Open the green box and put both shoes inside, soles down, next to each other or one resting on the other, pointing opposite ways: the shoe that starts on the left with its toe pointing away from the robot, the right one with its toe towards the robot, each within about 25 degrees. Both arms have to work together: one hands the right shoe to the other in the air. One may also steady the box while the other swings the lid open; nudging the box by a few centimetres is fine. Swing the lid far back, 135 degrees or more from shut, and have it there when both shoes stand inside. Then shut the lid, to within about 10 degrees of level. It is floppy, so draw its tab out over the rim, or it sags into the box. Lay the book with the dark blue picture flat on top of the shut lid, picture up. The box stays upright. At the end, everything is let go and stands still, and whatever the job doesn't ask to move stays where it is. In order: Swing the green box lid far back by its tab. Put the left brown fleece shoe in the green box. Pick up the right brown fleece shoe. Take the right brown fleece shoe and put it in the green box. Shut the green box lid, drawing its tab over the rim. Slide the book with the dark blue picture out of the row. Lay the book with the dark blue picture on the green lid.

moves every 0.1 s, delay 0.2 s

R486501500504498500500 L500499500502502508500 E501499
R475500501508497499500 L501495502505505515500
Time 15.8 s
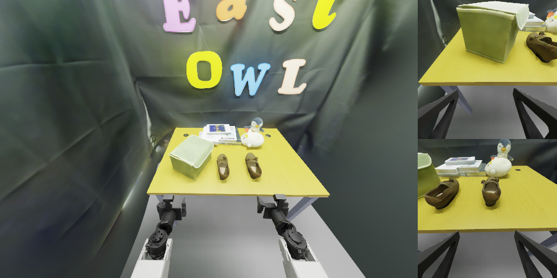C538 R578655326502535594600502497089e569645166 L458660325503539592600498498090e458645167 E500538

R468503499509496499500 L501495501506507518494
R474504498508496499500e507497494 L499496501505506517494
R486501500506498499500e510499497 L499497501503504512500
R498499501 L501497501504504513500
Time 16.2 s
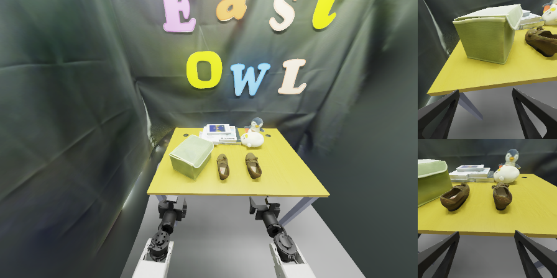C538 R567656326497524597600502503089e568645164 L457658326502533594598517492085e451644166 E500538

R506497502 L502495501505505516500
R504496502 L501496501505507518493
R504496502 L499495501506507519493
R504495502 L499495502506506519494
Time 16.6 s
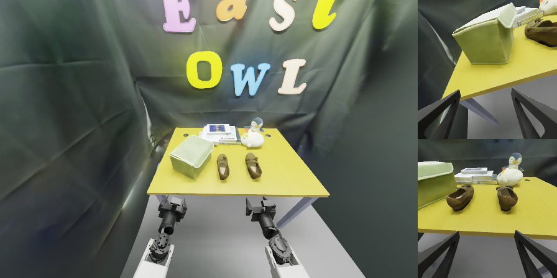C538 R563657325495522598600501505089e570644163 L458657326501528596592537488082e443643166 E500538

R503497502e508501502 L500495501506506519500
R501498501e508501502 L503495501506507519495
L501495502506506519500
L499495502506506519495
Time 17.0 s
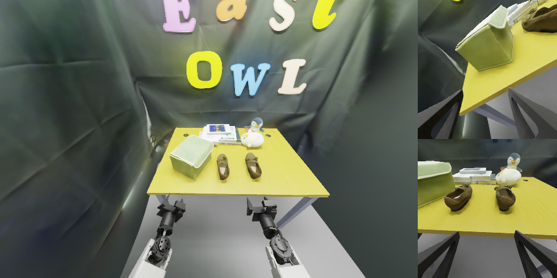C538 R565657325497522598600500504089e571644163 L457655326503519598578561486073e431640167 E500538

L501494502506506518500
L500494502506506518495
L501494502506506518500
L501493503506507519495
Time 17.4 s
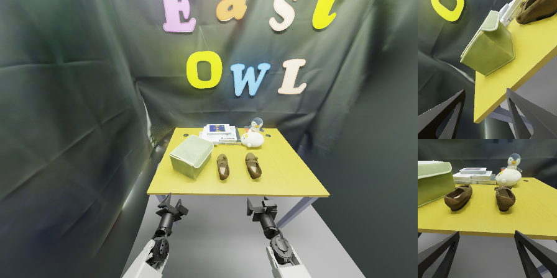C538 R565657325496521598600500504089e572644163 L456655326506513599558580486066e421637169 E500538

L501493503506507519500
L500493503506506519495
L500493503507506519500
L500493503507506518495
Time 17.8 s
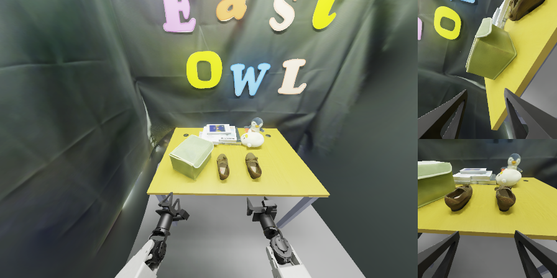C538 R565657325496521598600500504089e572644163 L456653326512507599534593489059e411634172 E500538

L499494503506506519500
L500493503506506519495
L500493503506506519500
L499493503507505519495
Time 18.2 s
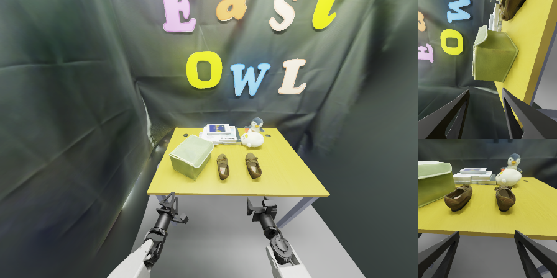C538 R565657325496521598600500504089e572644163 L456652326520503598508600496052e402629176 E500538

L499493503507506519500
L500494503506506518495
L500493503506506518500
L500493503507506519495
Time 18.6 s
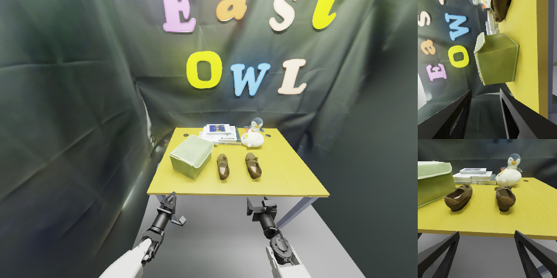C538 R565657325496521598600500504089e572644163 L456650327527500596482598505045e393624180 E500538

L499494502507506519500
L499494502506505519495
L499493503506505518500
L501494502504504511500
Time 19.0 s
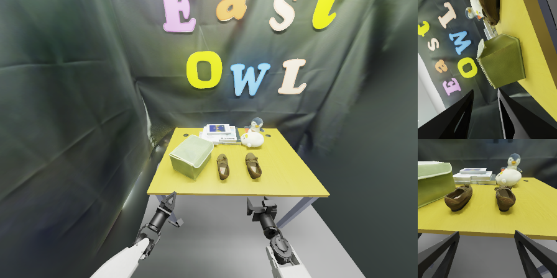C538 R565657325496521598600500504089e572644163 L456649327535500594458589516039e386619185 E500538

L500495503502501503500
L501497501
L502497501
L502497501
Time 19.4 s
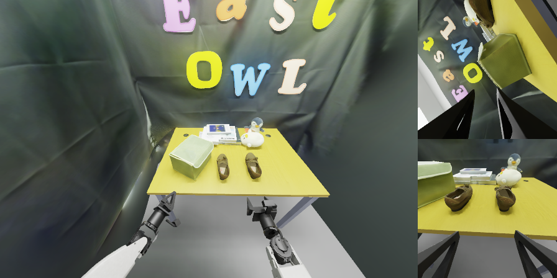C538 R565657325496521598600500504089e572644163 L456648327539502592447582521036e381615188 E500538

L501497501
L501497501
L501498501
L501498500
hold
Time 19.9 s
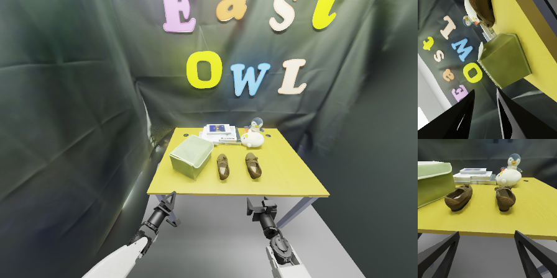C538 R565657325496521598600500504089e572644163 L456648328539501592447582521036e381615188 E500538

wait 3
B504497501
B508494501
B511491500
B514489500
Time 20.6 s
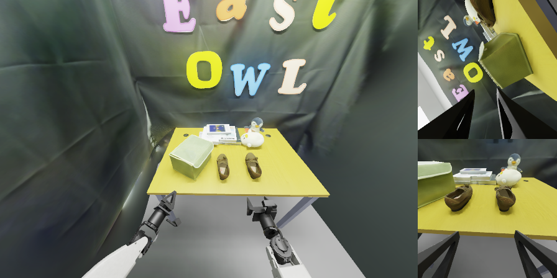C538 R565657325496521598600500504089e572644163 L456647328539501592447582521036e382615189 E500538

B515488500
B515488500
B515488500
B515488500
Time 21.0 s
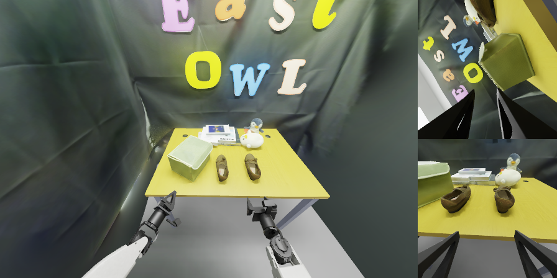C538 R561657328497521598600500504089e568644166 L453647331539501592447582522036e378615192 E500538

B515488500
B516488500
B516488500
B516487500
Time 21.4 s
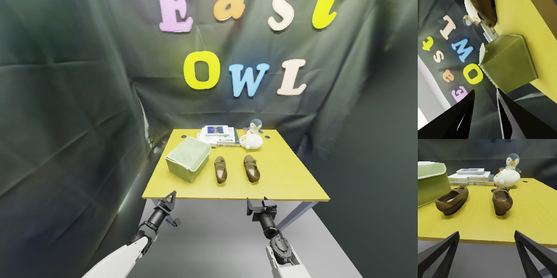C538 R563659326498521598600500503089e568646164 L455649330540501592448582522036e378617192 E500538

B515487500
B515487500
B515488500
B515488500
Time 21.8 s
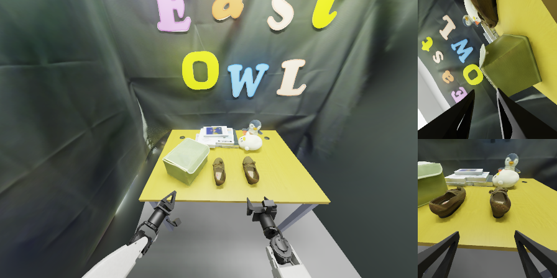C537 R558658330497521598600500503089e564645168 L449648333539501592448582522036e373616195 E500538

B515488500
B515488500
B515488500
B516487500
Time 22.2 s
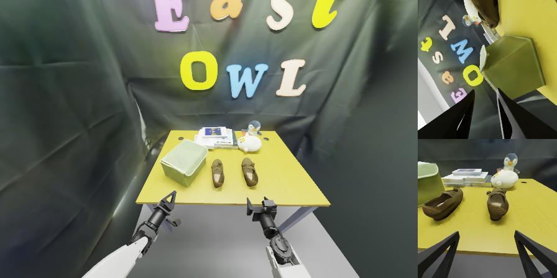C538 R564659325496521598600500505089e573646162 L456649326538501593447582521036e382617187 E500538

B516487500
B516487500
B515487500
B515488500
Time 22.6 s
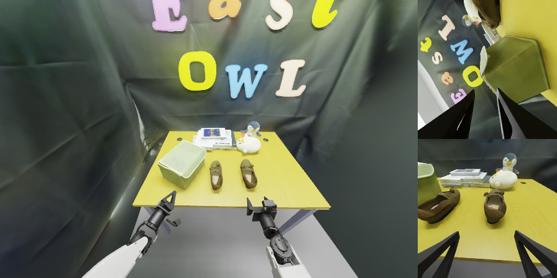C538 R566659323495521598600500505089e575646161 L458649324538501593447582521036e384617184 E500538

B515488500
B515488500
B515488500
B512491500
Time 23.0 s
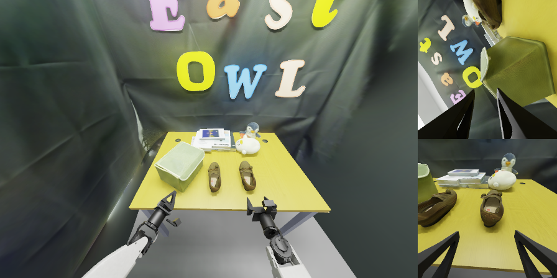C538 R568656330497521598600500503089e574643168 L459646333539501592447582522036e384614194 E500538

B508494500
B504496500
hold
hold
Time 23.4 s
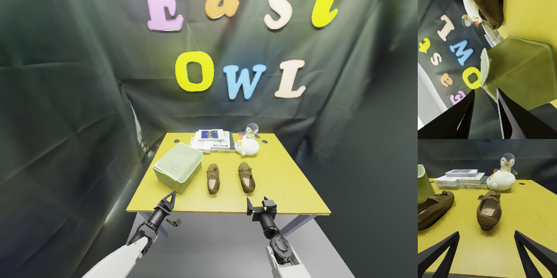C538 R563659326496521598600500504089e570647163 L454649328538501592447582521036e380617189 E500538

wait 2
L505501510500505501500
L510502520500509501500
L510500527501509501500
L508496527502507500500
L509496522501504500500
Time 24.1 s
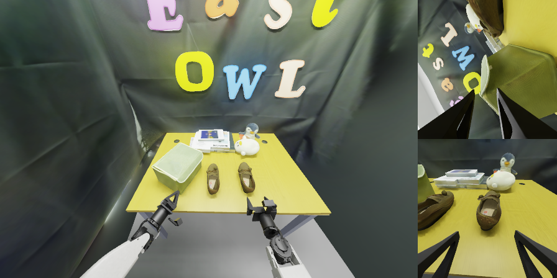C538 R563659325496521598600500504089e570647163 L458652331546502589449582524036e380619192 E500538

L510499518
L508499515
L507500513
L505497512500500499493
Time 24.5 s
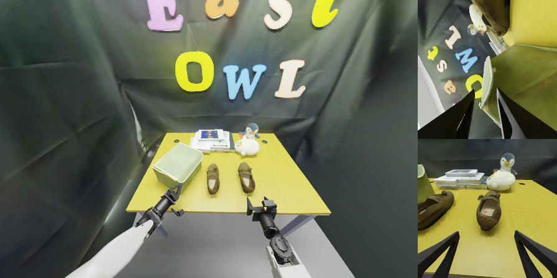C538 R563659325496521598600500504089e570647163 L461650339550501587450582528036e382623200 E500538

L503495510500500498493
L501496506499500498487
L500496503498500498491
L499495502498501498487
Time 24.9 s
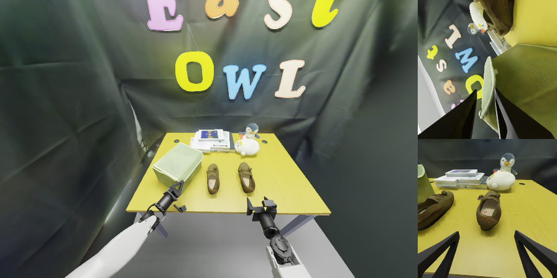C538 R563659325496521598600500504089e570647163 L462649343550500587451583528026e384626202 E500538

L499494501499501497491
L498492502499500498486
L499492502499500498491
L498495501
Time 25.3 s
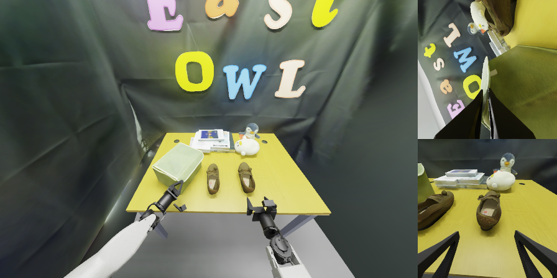C538 R563659325496521598600500504089e570647163 L462648343550501586454585526006e384626203 E500538

L498498501
L498499501
L498499501
L498500501
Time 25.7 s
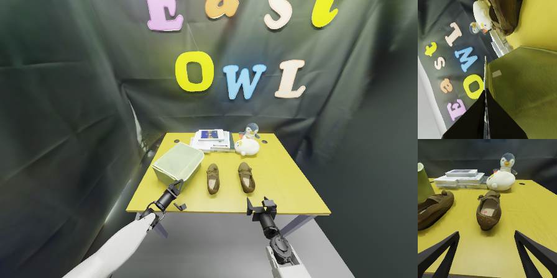C538 R563659325496521598600500504089e570647163 L463646344551501586455586526001e384625203 E500538

L498500501
L498500501
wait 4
L498485501498500497500
L496470503497500494500
L494459505495500491500
L493458504493500489500
L490457505492500486500
L488458505491501484500
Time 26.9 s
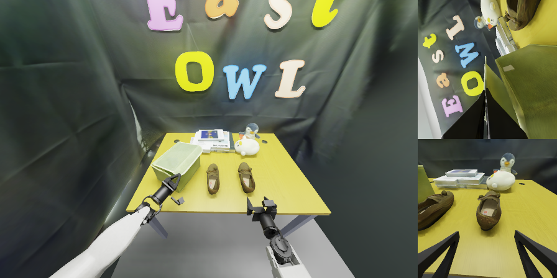C538 R563659325496521598600500504089e570647163 L460633346550501587465592520001e381622204 E500538

L485460507490501483500
L482461509491501484500
L479465511491500484500
L478467513491500484500
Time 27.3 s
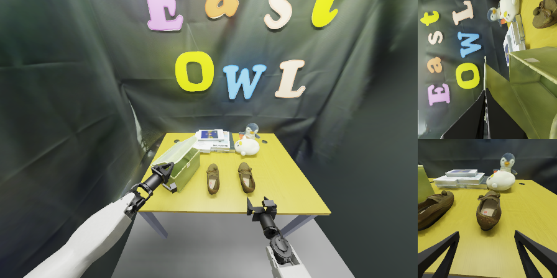C538 R563659325496521598600500504089e570647163 L452615350549500587488599506001e378619205 E500538

L475470515491499483500
L472471517491498483500
L471477517492498485500
L472483516493498486500
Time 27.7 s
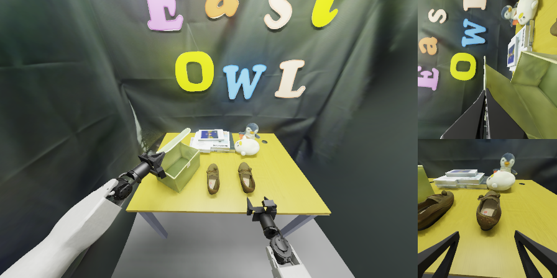C538 R563659325496521598600500504089e570647163 L442602355549501587513599491001e377618207 E500538

L478489512495498489500
L477492513495498489500
L472492515494498487500
L474494513495498489500
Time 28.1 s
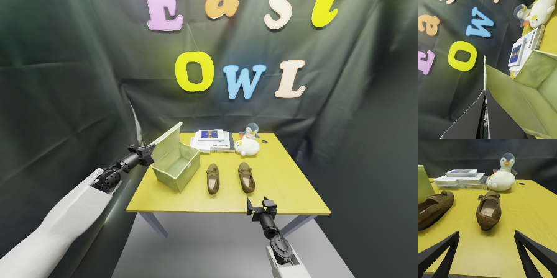C538 R563659325496521598600500504089e570647163 L432595361547501588531593482001e377618211 E500538

L473497513495497489500
L471499513494497486500
L474500512495497489500
L472505512495497489500
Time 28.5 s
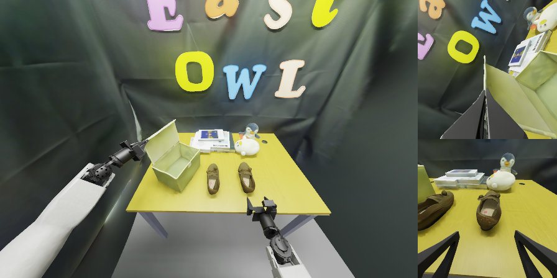C538 R563659325496521598600500504089e570647163 L421592366545501589547585476001e378619214 E500538

L469507513493497487500
L473508511494497488500
L474512510494497489500
L472514511493496487500
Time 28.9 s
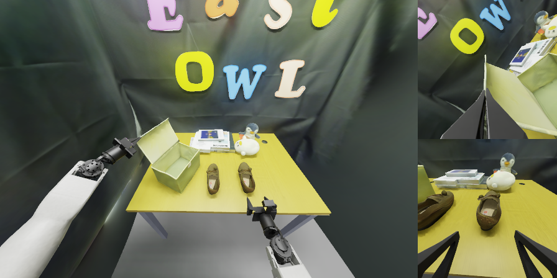C538 R563659325496521598600500504089e570647163 L409593371542501591562573471001e380621217 E500538

L476514509493497489500
L477517508493496489500
L474520508492496487500
L479518507493497490500
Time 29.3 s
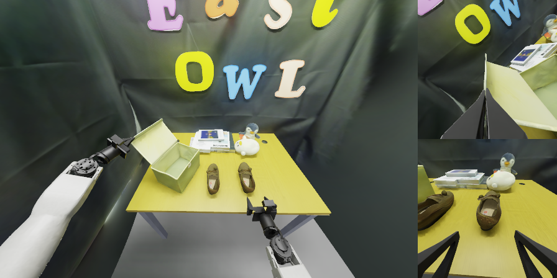C538 R563659325496521598600500504089e570647163 L399596374538502593574559468001e381623219 E500538

L479522506493497490500
L478525506492497487500
L482523505494497489500
L483526505493497489500
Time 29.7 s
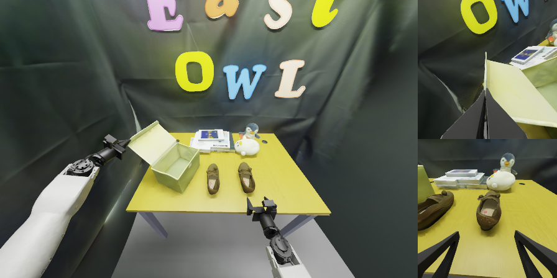C538 R563659325496521598600500504089e570647163 L389603377535506594584544466001e383625221 E500538

L483529504492497487500
L486525504494498489500
L488529503493498489500
L488533504492498487500
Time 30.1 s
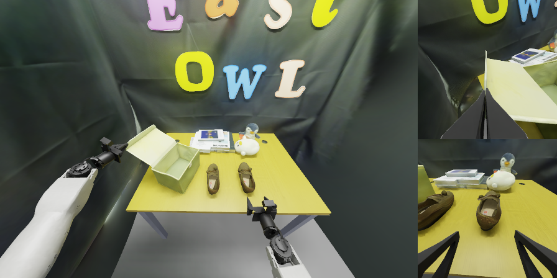C538 R563659325496521598600500504089e570647163 L382612378532509594591526466001e386627223 E500538

L490528504494498489500
L492532503493499489500
L493535503492499486500
L496530503493500488500
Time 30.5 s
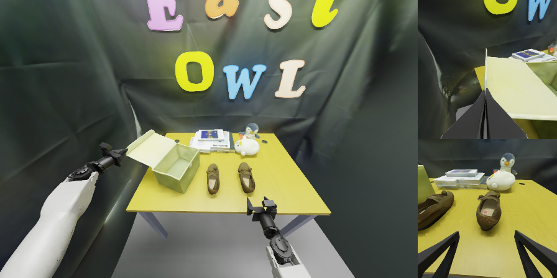C538 R563659325496521598600500504089e570647163 L376623379532513594594508467001e389630225 E500538

L499533503494500489500
L500536502493500487500
L502530502494500489500
L505529501494500490500
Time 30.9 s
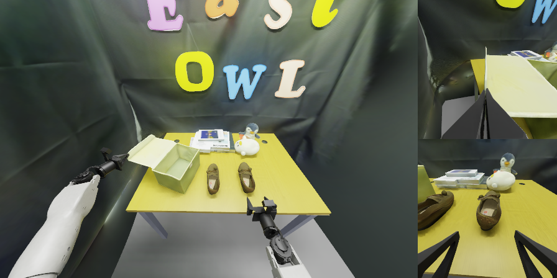C538 R563659325496521598600500504089e570647163 L373635380534516592594489467001e392632227 E500538

L506527501495500490500
L507524501496501490500
L507518501497501494500
L507514501497501495500
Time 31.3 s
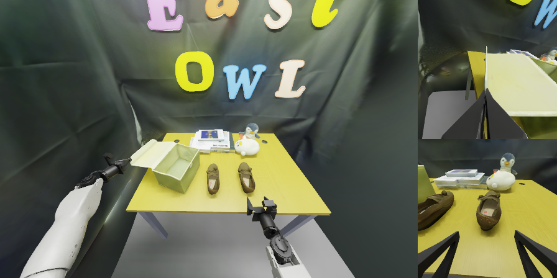C538 R563659325496521598600500504089e570647163 L373645379537518591591473469001e395634229 E500538

L506512501498501495500
L506512501498500495500
L507511501498500495500
L507511501498500496500
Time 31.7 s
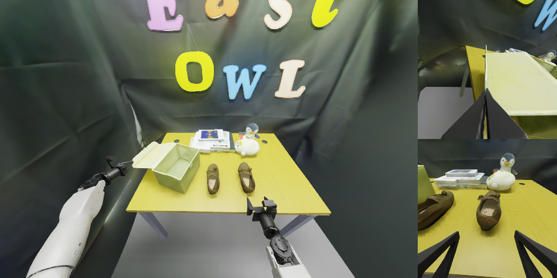C538 R563659325496521598600500504089e570647163 L374651379538519590589465470001e397635231 E500538

L506509501499500497500
L506509501499501496500
L506509501499501496500
L506506501
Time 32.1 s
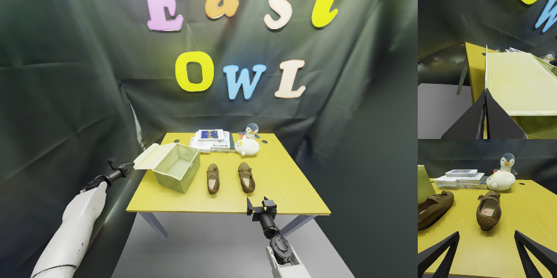C538 R563659325496521598600500504089e570647163 L375654379539519590587460471001e398636231 E500538

L504504501499500499540
L504502501499500499540
L504502502500500500529
L503502502500500500509
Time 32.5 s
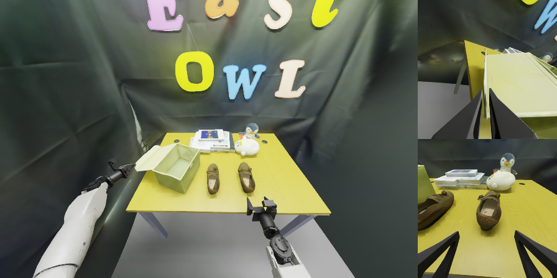C538 R563659325496521598600500504089e570647163 L376656379540519590586458471021e399636232 E500538

L503502501
L503502501
L502502500
hold
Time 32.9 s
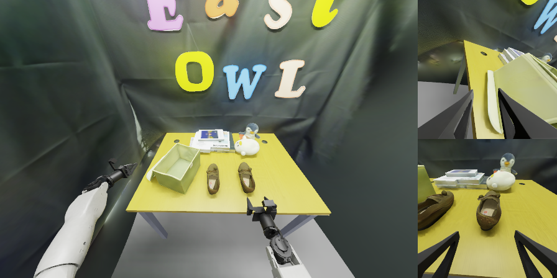C538 R563659325496521598600500504089e570647163 L376656379541519589585457470040e399636232 E500538

hold
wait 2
L502483487
L505465473
L515462469497500506500
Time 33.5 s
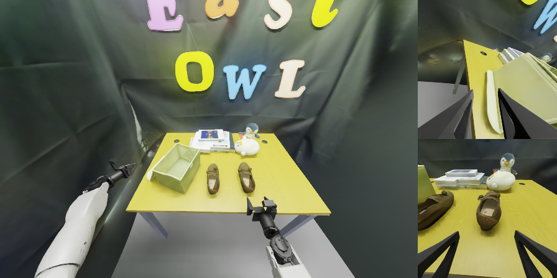C538 R563659325496521598600500504089e570647163 L377655379541519589585457470040e399636230 E500538

L522472473493499512500
L531473480492500515500
L535472484492500516500
L534472485491499518500
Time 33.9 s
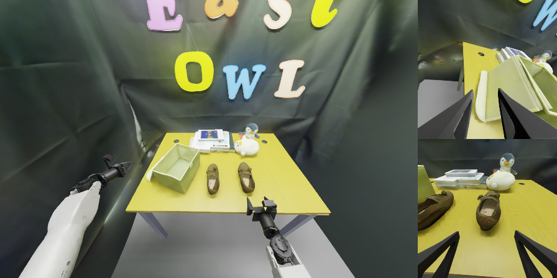C538 R563659325496521598600500504089e570647163 L383640369536527589590464474040e397637219 E500538

L534471485491500518500
L533476487492500515500e482486494
L531480490493499512500e482485498
L524485491495500509500
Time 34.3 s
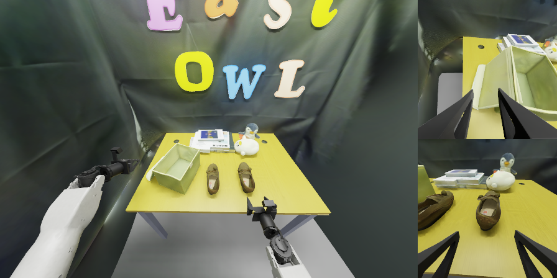C538 R563659325496521598600500504089e570647163 L396629364526545585596483480040e394635214 E500538

L524488493495500508500
L530493493494499507500e482483506
L531492496495499505500e472473505
L531491495495499505500e467467508
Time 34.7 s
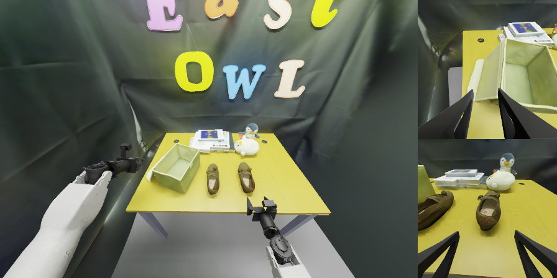C538 R563659325496521598600500504089e570647163 L407625360518556581598494483040e389631215 E500538

L528492496496498506500
L531492498497499504500
L535498498496499501500e489486518
L536500497495500501500e491488520
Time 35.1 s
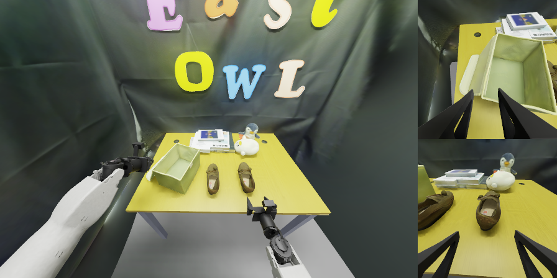C538 R563659325496521598600500504089e570647163 L420624358512563577599498486040e381623218 E500538

L530495500497499502500
L518492502
L524497500498499499500e500497516
L530504497496498500500e503498521
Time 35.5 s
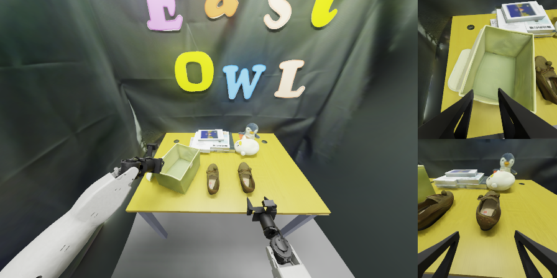C538 R563659325496521598600500504089e570647163 L433625356510568573599499488040e381621226 E500538

L537501498496499500500
L519490504
L527496501498499499500e504498521
L530504497496499500500e457430538
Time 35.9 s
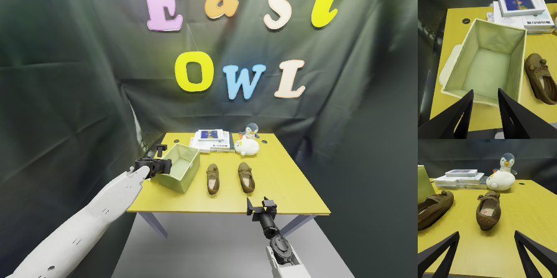C538 R563659325496521598600500504089e570647163 L444627355507572569600499491040e383622232 E500538

L521499500
L516491503499496502500e440371560
L508493503498495503500e448376555
L520499499496494502500e457350573
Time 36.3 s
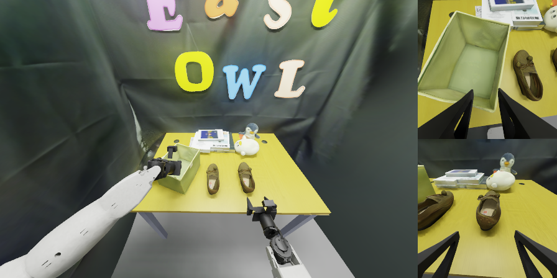C538 R563659325496521598600500504089e570647163 L456629354510575566599496488040e381617240 E500538

L529506495493493502500e468328589
L534508494491490503500e482309604
L524508494491489504500e483316596
L528511492490487505500e494311603
